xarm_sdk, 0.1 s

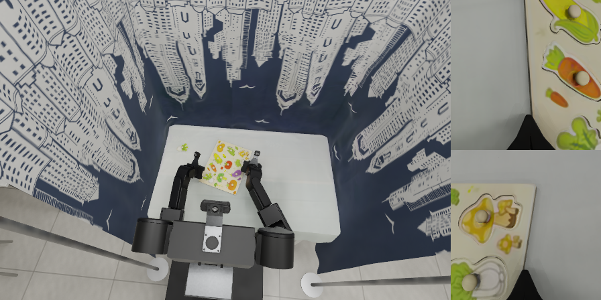R 514 -139 13, 69 12 -72, -10 -96 -25, 0. L 448 125 13, 46 -39 -80, -32 -91 26, 0. Camera -126 -38 1294, 49 3 -87, 8 -100 1
right.set_servo_cartesian([513.9, -138.9, 13.1, -160.8, -40.5, -18.7])
right.set_gripper_position(0)
left.set_servo_cartesian([447.9, 124.8, 13.2, 161.7, -33.0, -9.2])
left.set_gripper_position(0)

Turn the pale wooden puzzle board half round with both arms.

right.set_servo_cartesian([524.4, -140.6, 12.0, -161.1, -40.1, -14.4])
left.set_servo_cartesian([430.8, 108.2, 15.1, 160.4, -32.9, -5.1])
